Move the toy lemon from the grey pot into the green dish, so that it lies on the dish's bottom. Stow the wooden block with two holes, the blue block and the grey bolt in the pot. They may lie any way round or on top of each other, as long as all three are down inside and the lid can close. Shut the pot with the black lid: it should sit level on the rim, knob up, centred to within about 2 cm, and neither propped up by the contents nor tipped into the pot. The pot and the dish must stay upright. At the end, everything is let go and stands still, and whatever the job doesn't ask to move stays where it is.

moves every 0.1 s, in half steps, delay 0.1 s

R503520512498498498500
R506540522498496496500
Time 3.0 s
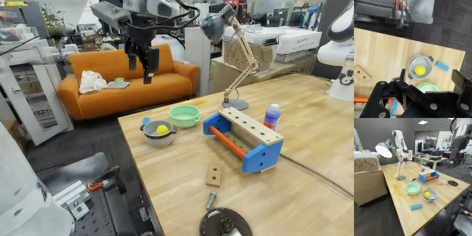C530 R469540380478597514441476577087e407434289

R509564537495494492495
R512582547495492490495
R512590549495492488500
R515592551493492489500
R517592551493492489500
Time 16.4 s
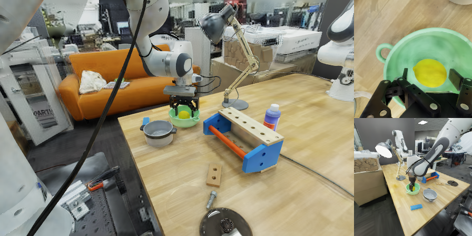C530 R503609445500600499406500535080e461473359

R473418488500490500500
R451398486500482500500
R418418481500476502495
R398446477500472502495
R391472472500472502500
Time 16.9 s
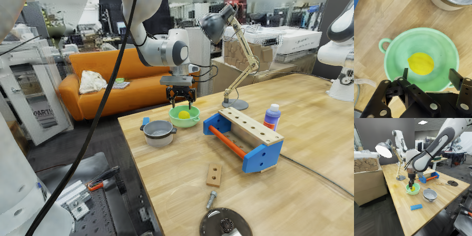C530 R498598446501600499405501530077e458467356

R391490472500472502495
R393498476502472502495
R402498481504472502500
R402498483506472501500
R402496483506472499500
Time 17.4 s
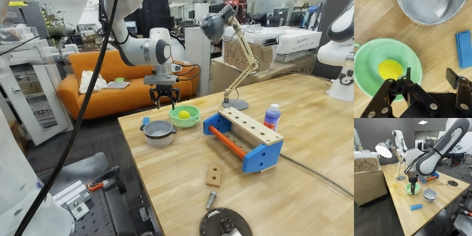C530 R479598444500600497401500517070e451461355

R404496483506472499500
R406504484504474500491
R414510486504476502491
R426514487506478501492
R441514487506480501500
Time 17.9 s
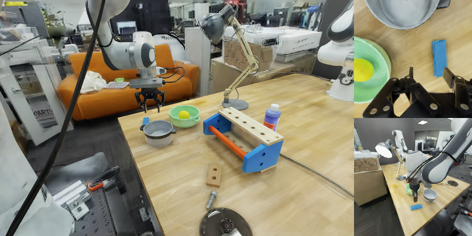C530 R462600443500600497400500504061e447459355

R459510490506484501500
R473512492506486501500
R482516496506488501500
R484518497506488501500
R486522497504488502500
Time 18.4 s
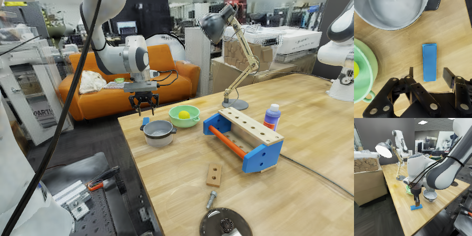C530 R456603442501600497400501498061e445459356

R486524499504488502500
R486524501506488501500
R488524503506490501500
R490520503506490501500
R492514503506492501500
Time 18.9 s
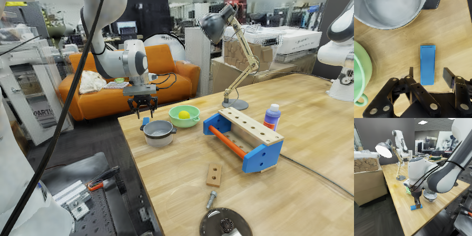C530 R454607441501600497400501495061e445461358

R494510503506492501500
R496506502504492502500
R498504502504492502500
R498502502504492502500
R498502502504492502500
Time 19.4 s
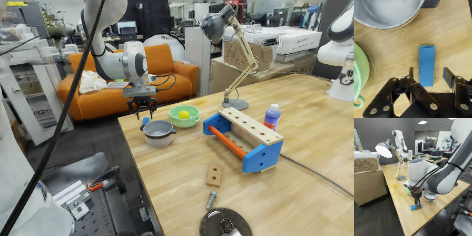C530 R454608441501600498400501494061e445462358

R498504502504494502500
hold
R498502498
hold
hold
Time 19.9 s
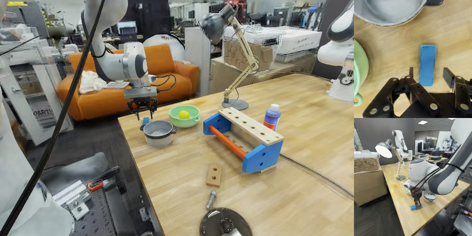C530 R454608442501600499400500490061e445462358

hold
hold
R500508500
R500518502
R500524502
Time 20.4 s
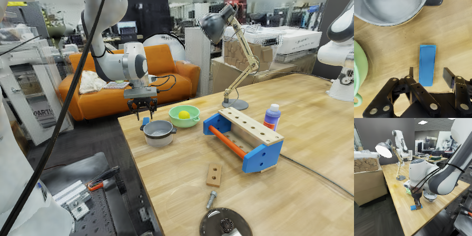C530 R454609442500600500400500490061e446462358

R500530502
R500526500
R500520500
R500512502
R500506504
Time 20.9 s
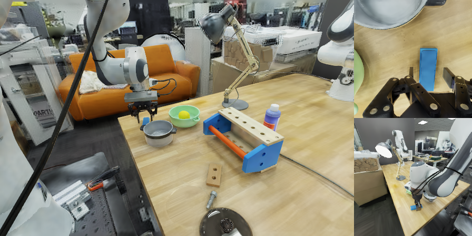C530 R454612441499600500400499491061e446464360

R500504504
R500504504
R500504504
R500502504
R502502504500502500460
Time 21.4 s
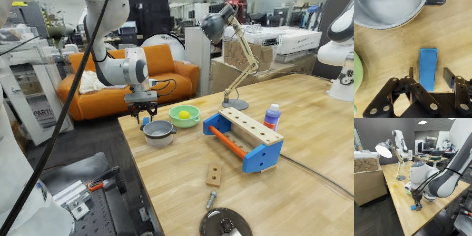C530 R453613441500600499400500491061e446464360

R502502504500502500460
R502502504500502500460
R502502504500502500460
R500500502500502500461
R500500502500502500469
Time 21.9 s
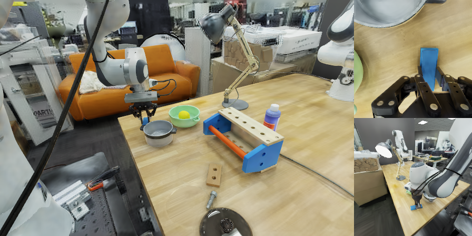C530 R454613441500600500400500491031e446464360

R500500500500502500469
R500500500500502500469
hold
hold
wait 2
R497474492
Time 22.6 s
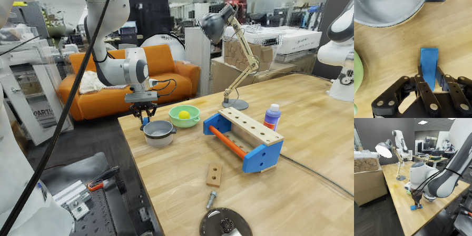C530 R454613441500600500400500492031e446464360

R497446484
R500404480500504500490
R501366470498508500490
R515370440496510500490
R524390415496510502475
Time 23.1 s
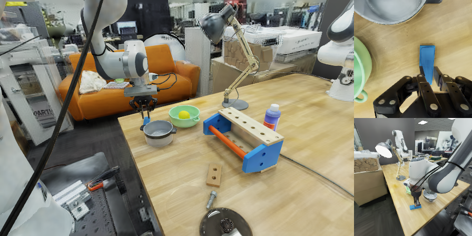C530 R455604443501600501400501494020e445460356

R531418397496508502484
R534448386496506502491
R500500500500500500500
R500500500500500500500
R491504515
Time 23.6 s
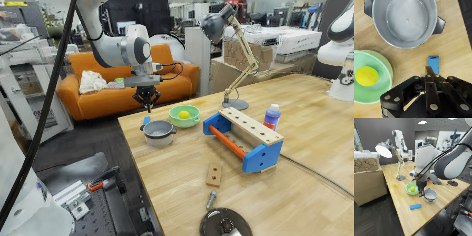C530 R462593434502600500400502500000e444450347

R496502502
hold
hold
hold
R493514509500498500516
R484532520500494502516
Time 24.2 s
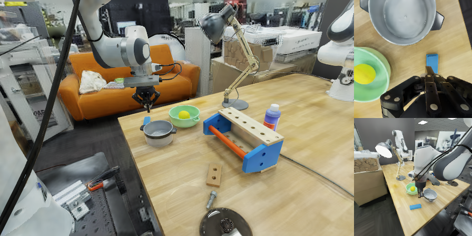C530 R461594435502600500400502500001e444452348

R476548528500492502540
R475556532500492502533
R479554532498492502525
R485546530498494500516
R490534527500494500507
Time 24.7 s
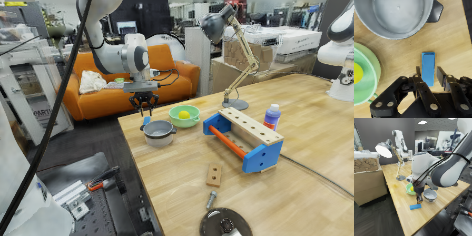C530 R457601438500600500400500496040e445456353

R492526523500496500514
R494520519500496500514
R493518517500496500512
R495518514
R493518515
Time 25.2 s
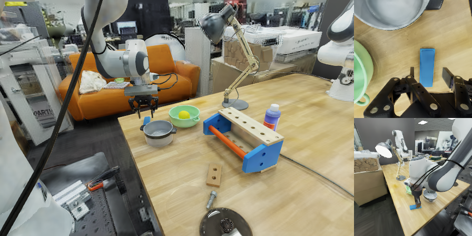C530 R455606442499600499400499494058e446460357

R495516512
R497512510
R499506508
R501504506
hold
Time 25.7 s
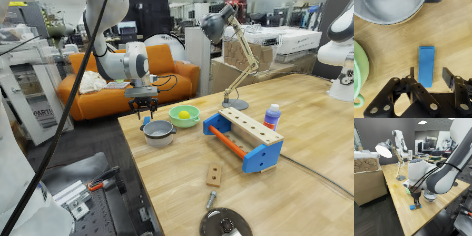C530 R454608443499600499400499493058e446462359

hold
hold
hold
hold
hold
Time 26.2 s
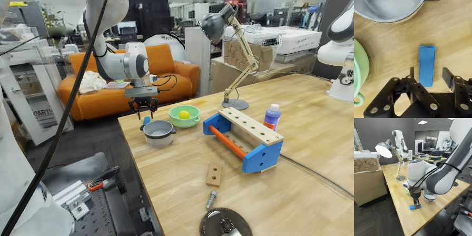C530 R455608443500600499400500493058e446463359

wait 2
R500508502
R500518504
R500526502
R500530502
R500524500
R500516498
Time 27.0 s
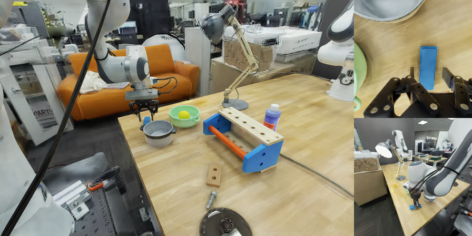C530 R455612443500600499400500493058e446464360

R500508498
hold
hold
hold
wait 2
R500498500502500498460
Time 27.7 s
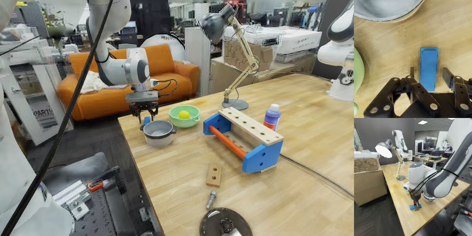C530 R455614443500600499400500493058e446466361

R500498498502500498460
R500498498500500500460
R498498496500500500460
R499498494500500500464
R499498494500500500469
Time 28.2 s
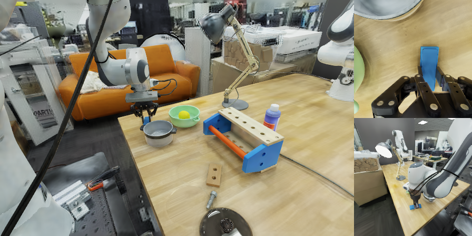C530 R455613444500600500400500493031e446466361

R499498494500500500469
R499498494500500500469
R499498494
R499498494
R499498494
R499498494
R497472488
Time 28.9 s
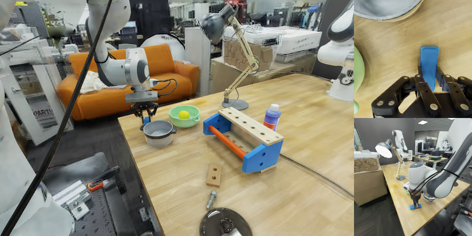C530 R455613443500600500400500493031e446465361

R497444484
R500402480500504500490
R506370477500508502490
R516378454498510502490
R526400431496510502490
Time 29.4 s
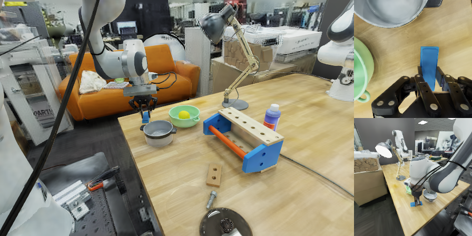C530 R456603442502600501400502495031e444459356

R533428417496508504490
R536456408496506504490
R538470406497504506490
R538478410499502506490
R537482416501502506490
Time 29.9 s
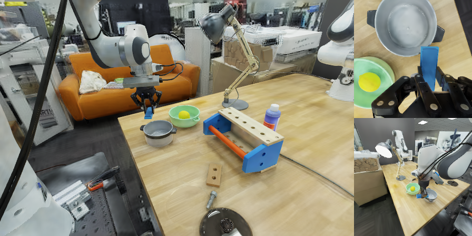C530 R464593427502600499400502503031e442448344

R534486429
R529488439504500504490
R524488452
R517488468
R514494479
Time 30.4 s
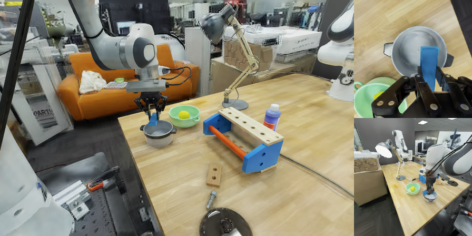C530 R470593413501600498400501506031e443444337

R513498487504498502490
R513502491
R514504495
R514504497
R514504499
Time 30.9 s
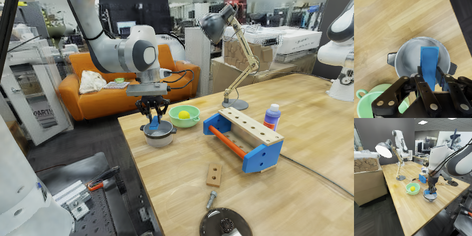C530 R472594408501600499400501508031e443443335

R514504499
R514504501
R512502505
R511500509
R509498511
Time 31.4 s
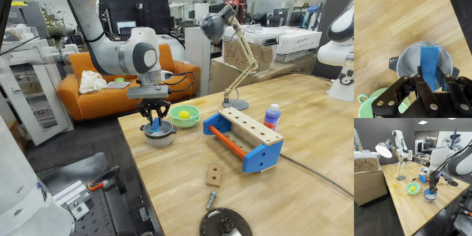C530 R473595406501600499400501508031e443443335

R509498513
R507498511
R505498512
R501500512
R497500510
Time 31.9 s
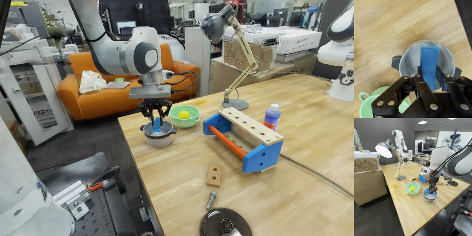C530 R474595406501600500400501506031e444443335

R497502508
R496504504
R498504500
R500504498
hold
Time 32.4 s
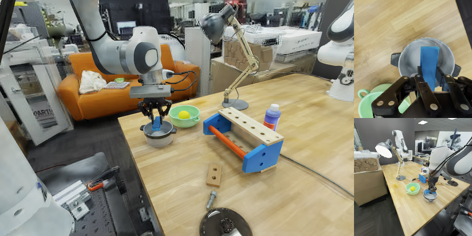C530 R474595408501600501400501505031e444443335

hold
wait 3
R503522506
R507544511
R507570511
R509590511
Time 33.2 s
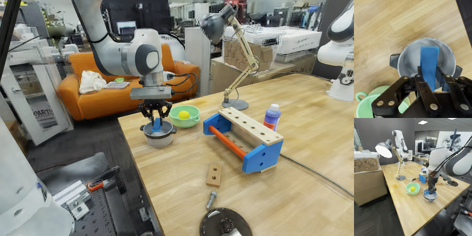C530 R474597408500600500400500506031e446445337

R509586509
R507576507
R503550506
R502530504502504496490
R503514506501504494490
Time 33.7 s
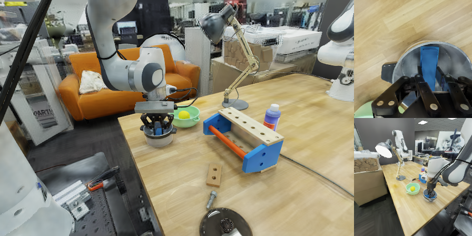C530 R474610408498600499400498504031e452452344

R505504506501504494490
R507502505503504494490
R504502504503504494490
R504502504501504494490
R504502502501504494490
R502502502502502496514
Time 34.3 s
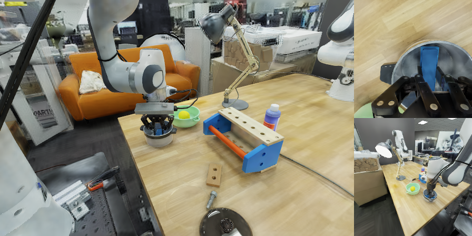C530 R474611408498600499400498505031e452453346

R500502502502502496510
R500502498502502498510
hold
R497500494
R500498496
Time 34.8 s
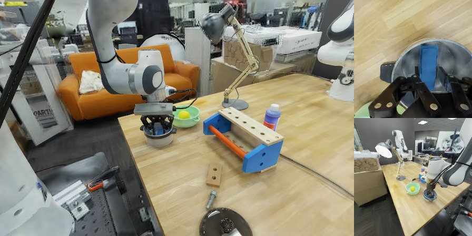C530 R475612409500600500400500507041e451453346

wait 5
R497468492
R493438487
R498394480500504500500
R500360476498508502500
R520378454496508502500
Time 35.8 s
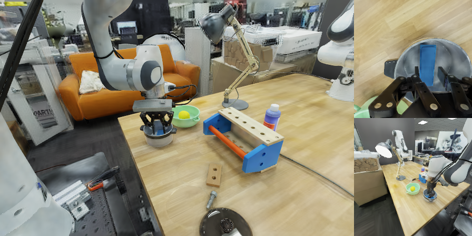C530 R475605409501600501400501508041e449450343

R538412432496506502500
R551450415
R554486411496504504506
R555506415497504506506
R557514421498504504506
